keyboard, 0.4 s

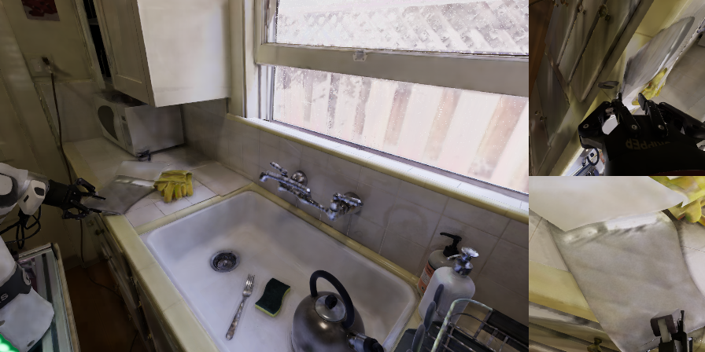R -562 515 737, 55 66 52, 6 -65 76, 35. Camera 559, 1 47 88, 100 -2 0

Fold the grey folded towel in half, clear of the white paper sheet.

> f7 x14
